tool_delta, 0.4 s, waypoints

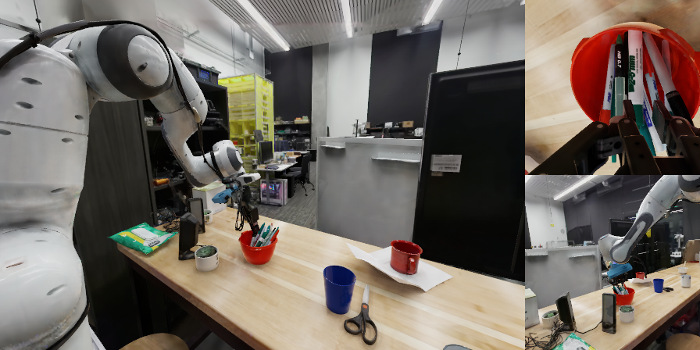R -35 360 739, 34 93 -16, -42 31 85, 24. Camera 473, 0 21 98, 100 2 0

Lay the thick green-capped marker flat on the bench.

R500501542500501501501
